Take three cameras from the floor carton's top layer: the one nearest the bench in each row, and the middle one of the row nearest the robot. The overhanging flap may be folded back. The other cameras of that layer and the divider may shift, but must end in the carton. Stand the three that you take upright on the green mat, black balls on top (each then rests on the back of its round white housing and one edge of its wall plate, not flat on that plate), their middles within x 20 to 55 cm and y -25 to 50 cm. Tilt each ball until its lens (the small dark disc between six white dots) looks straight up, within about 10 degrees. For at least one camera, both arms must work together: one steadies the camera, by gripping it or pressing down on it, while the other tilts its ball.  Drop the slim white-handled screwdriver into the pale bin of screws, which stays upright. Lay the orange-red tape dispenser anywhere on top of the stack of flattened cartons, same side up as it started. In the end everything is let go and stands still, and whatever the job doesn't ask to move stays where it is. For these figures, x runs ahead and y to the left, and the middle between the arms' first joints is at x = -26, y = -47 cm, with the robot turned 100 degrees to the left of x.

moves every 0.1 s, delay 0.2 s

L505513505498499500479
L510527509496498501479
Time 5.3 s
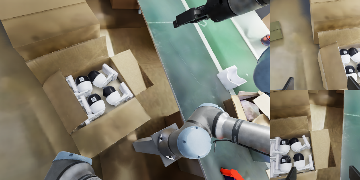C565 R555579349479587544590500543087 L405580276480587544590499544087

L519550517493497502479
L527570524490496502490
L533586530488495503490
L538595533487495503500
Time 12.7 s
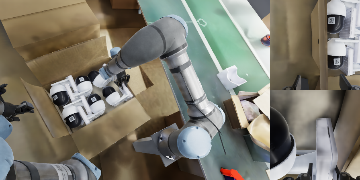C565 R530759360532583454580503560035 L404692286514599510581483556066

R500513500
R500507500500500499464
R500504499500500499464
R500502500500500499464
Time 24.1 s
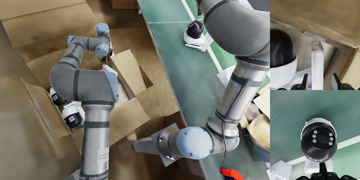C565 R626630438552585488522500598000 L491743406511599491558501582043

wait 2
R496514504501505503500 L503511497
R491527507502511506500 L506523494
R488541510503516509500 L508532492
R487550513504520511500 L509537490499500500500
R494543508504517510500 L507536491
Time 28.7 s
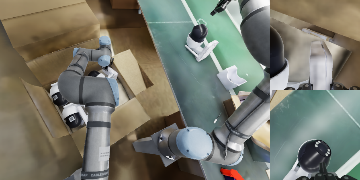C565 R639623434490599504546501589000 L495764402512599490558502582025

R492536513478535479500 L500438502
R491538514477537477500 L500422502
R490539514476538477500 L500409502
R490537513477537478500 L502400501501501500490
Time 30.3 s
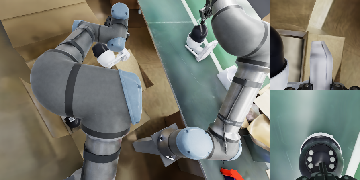C565 R638641434509597477592500539000 L514679403510595528578475558025

R508499478521500508500 L563406501536522503490
R507501480519500508500 L569420500536522503490
R507502482518500507500 L574433500536522503490
R506503484516500507500 L579448500536522502490
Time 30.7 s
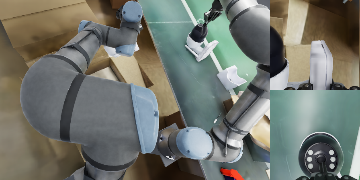C565 R640640429502600496592500539000 L528656404515584552587463534025

R505503485515500506500 L583461499537523502490
R504503489511500505500 L587473499537523502490
R503502492507500503500 L589486498537523503490
R501490495504500502500 L591492498537523503490
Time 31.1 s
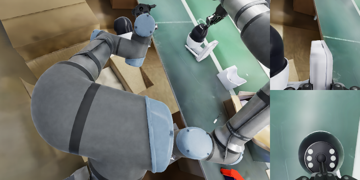C565 R642641425496599509592500538000 L547644404525566571591459505025

R501479497 L592495497537523503490
R500462499 L593496497537522503490
R500448499 L593497497537522503490
R500446500 L592502496535521502490
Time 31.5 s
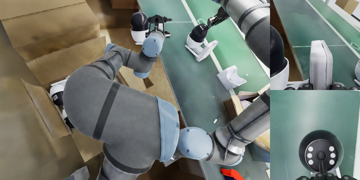C565 R642638424494599513592500538000 L569643404539544581590464476025

R500449499 L590507496533520502490
R500463499 L585515496528518502490
R500476499 L580522496525515502490
R500487499 L567524496519512501490
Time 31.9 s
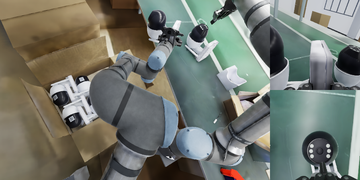C565 R642626424494599513592500538000 L591644404552521583585477452025

R500494500 L556523497515509501490
R500497500 L538516497510506501490
L524509498507504500490
L513504499504502500490
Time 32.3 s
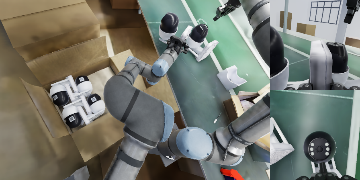C565 R642622424494599513592500538000 L608651404560509579580486441025

R500503500 L506500499
R500503500 L503499500
R500503500 L501498500
R500503500 L501498500
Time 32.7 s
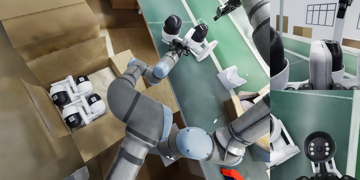C565 R642622424494599513592500538000 L610652404561508579579487440025

hold
hold
hold
hold
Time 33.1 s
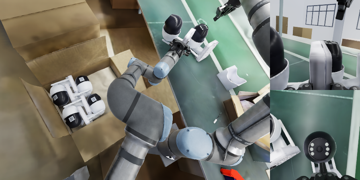C565 R642623424494599513592500539000 L610652404561507579579488440025

hold
R486500502496496497500 L499507500498500500490
R471500503492493494500 L498513500497501499490
R449500506486487489500 L498519500495501499490
R431501508481483485500 L497524501495501499490
R418501510477480482500 L497524501495501499490
R410501510475478481500 L497521501497500499490
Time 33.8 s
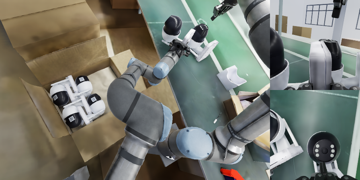C565 R632623425501600503588498547000 L610655403562509578578486439025

R406500511474477480500 L498518501
R405500511474476480500 L498516501
R412503510476478481500 L498511501
R419506509478480483500 L498508501
